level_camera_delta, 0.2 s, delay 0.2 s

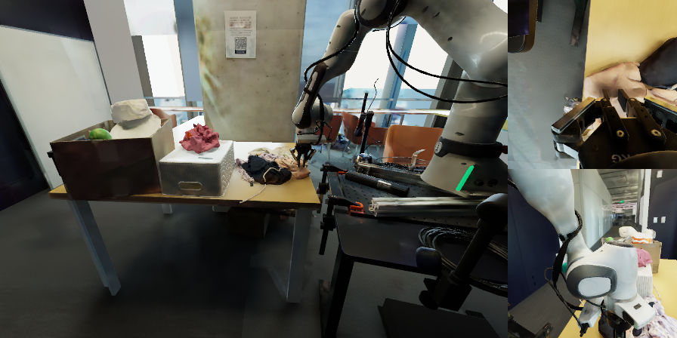R 252 411 992, 0 100 0, -100 0 -5, 23. Camera 482, 0 40 92, 100 0 0

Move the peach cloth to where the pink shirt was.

R503500502500500499477
